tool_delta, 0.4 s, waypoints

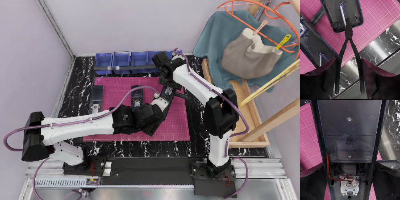R 106 707 510, 27 81 53, 91 -4 -40, 70. L -8 692 285, 38 78 49, 76 5 -65, 47. Camera 857, -1 86 51, 100 1 0

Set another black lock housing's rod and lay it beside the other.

R500500500500500500458 L495483500501501501454
